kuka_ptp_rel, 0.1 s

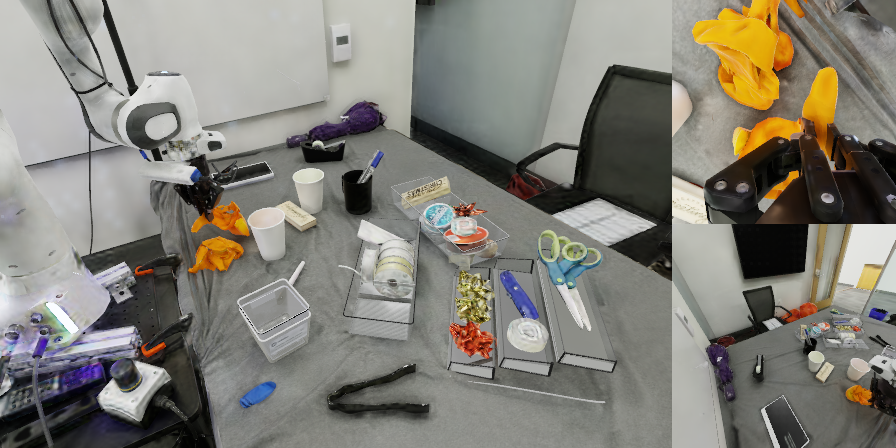R joints 11 2 18 -165 -3 167 -12, 302 175 88, 0 0 -100, -68 73 0, 14. Camera 257 -728 606, 33 76 -56, 89 -44 -6

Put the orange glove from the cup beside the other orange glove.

GRIP(0.2)
